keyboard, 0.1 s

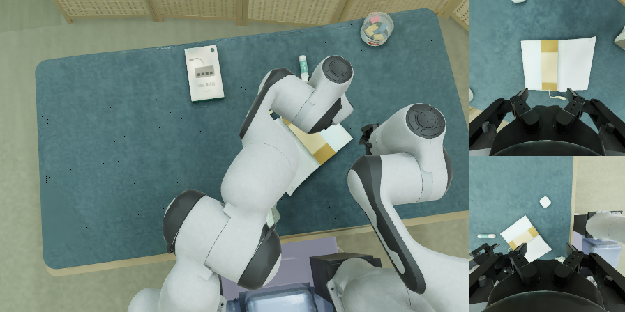R 336 1012 203, -1 100 -2, 9 -2 -100, 85. L 224 1149 377, 0 100 3, -78 2 -63, 85. Camera 1314, 0 98 21, 100 0 0

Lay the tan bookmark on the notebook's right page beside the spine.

-
